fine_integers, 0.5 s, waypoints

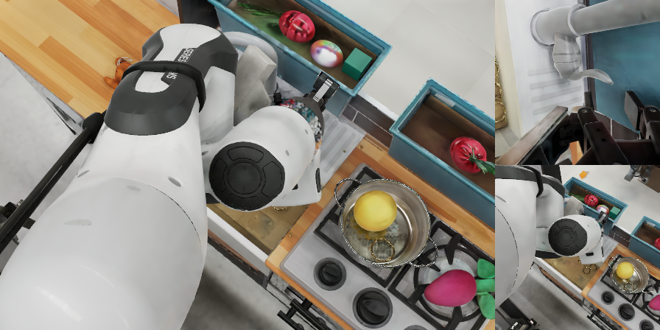R 759 -71 217, 60 16 -78, 79 -2 61, 38. Camera 444 -221 984, 23 20 -95, 66 -75 0
75934,-7125,21744,18564,19279,7986,3818

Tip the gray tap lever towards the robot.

75530,-7253,20591,18547,19446,7710,3773
